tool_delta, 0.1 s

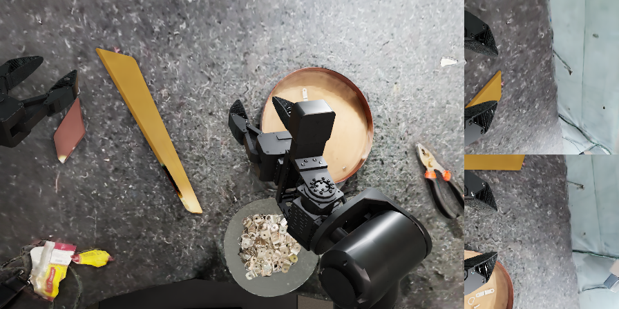R 100 749 121, -19 71 68, 98 15 12, 58. L -230 753 176, 43 59 68, 90 -24 -37, 63. Camera 873, 8 100 4, 100 -8 0

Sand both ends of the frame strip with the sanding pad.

R493470516501494496499 L483501498498489504499
